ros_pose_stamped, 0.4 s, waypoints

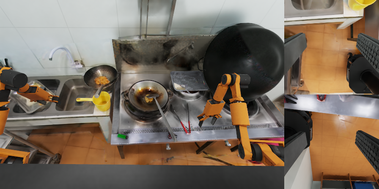R 422 -414 252, -23 -5 -97, 19 -98 0, 72. L 491 483 348, 27 0 -96, 0 -100 1, 72. Base. Camera 59 0 999, 62 -3 -79, 0 -100 4
right_pose: {position: {x: 0.4219, y: -0.4137, z: 0.2520}, orientation: {x: 0.989, y: 0.096, z: -0.115, w: 0.012}}
right_gripper: {position: 0.0720}
left_pose: {position: {x: 0.4912, y: 0.4831, z: 0.3482}, orientation: {x: 0.990, y: 0.003, z: 0.138, w: 0.002}}
left_gripper: {position: 0.0722}
base: {forward: 0.0000, left: 0.0000, turn_left: 0.000}

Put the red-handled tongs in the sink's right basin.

right_pose: {position: {x: 0.4220, y: -0.4138, z: 0.2521}, orientation: {x: 0.989, y: 0.095, z: -0.112, w: 0.014}}
left_pose: {position: {x: 0.4912, y: 0.4833, z: 0.3483}, orientation: {x: 0.990, y: 0.002, z: 0.141, w: -0.001}}
base: {forward: 0.0177, left: 0.0094, turn_left: -0.013}
